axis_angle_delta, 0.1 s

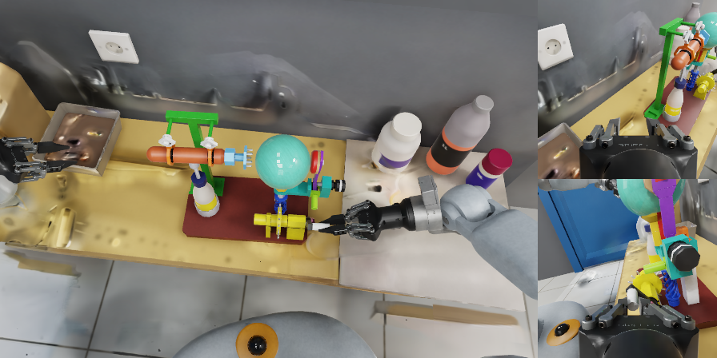R 384 -196 115, 18 94 -30, 92 -27 -28, 16. L 602 295 255, 28 -77 -57, -94 -34 0, 40. Camera 84 -4 991, 45 -10 -89, -23 -97 0

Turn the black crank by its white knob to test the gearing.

right position: 2.4 -0.8 0.7; rotation: 0.21 -0.59 -0.78 1.7; gripper: 0.0
left position: 0.0 0.0 0.0; rotation: 0.27 -0.95 0.18 0.1; gripper: 4.0
